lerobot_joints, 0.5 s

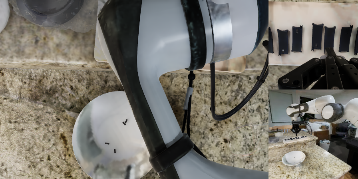R joints 9 52 7 -46 -7 99 16, 766 152 167, 1 -3 -100, 4 100 -3, 2. Camera 554 222 803, 12 1 -99, 3 -100 -1
{"j1.pos": 8.5, "j2.pos": 51.6, "j3.pos": 6.8, "j4.pos": -46.2, "j5.pos": -6.8, "j6.pos": 98.9, "j7.pos": 16.4, "grip.pos": 2}

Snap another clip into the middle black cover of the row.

{"j1.pos": 8.0, "j2.pos": 51.9, "j3.pos": 7.3, "j4.pos": -46.4, "j5.pos": -5.9, "j6.pos": 99.8, "j7.pos": 16.6, "grip.pos": 1}
